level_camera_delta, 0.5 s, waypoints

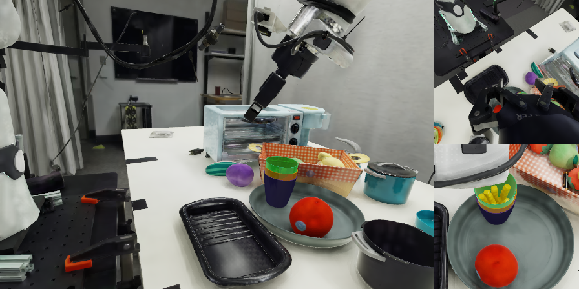R 77 78 521, -49 83 25, 29 -12 95, 88. Camera 317, 1 28 96, 100 -4 0

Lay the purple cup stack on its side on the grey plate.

R633620482512554545500
